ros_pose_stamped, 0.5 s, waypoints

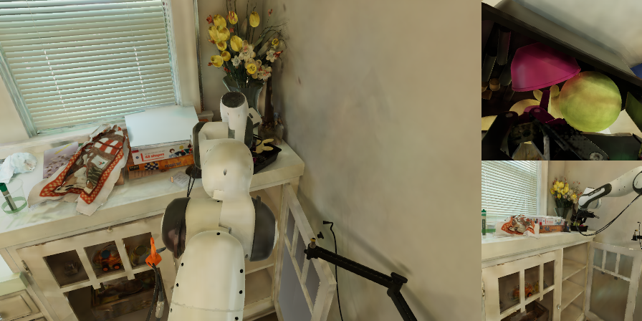R 712 -566 55, 40 -32 -86, 73 68 8, 79. Camera -123 -2 718, 67 -46 -58, -57 -82 0
pose: {position: {x: 0.7120, y: -0.5661, z: 0.0547}, orientation: {x: 0.392, y: 0.880, z: -0.069, w: 0.259}}
gripper: {position: 0.0790}

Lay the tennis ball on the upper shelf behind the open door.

pose: {position: {x: 0.7184, y: -0.5697, z: 0.0499}, orientation: {x: 0.404, y: 0.873, z: -0.067, w: 0.265}}
gripper: {position: 0.0794}
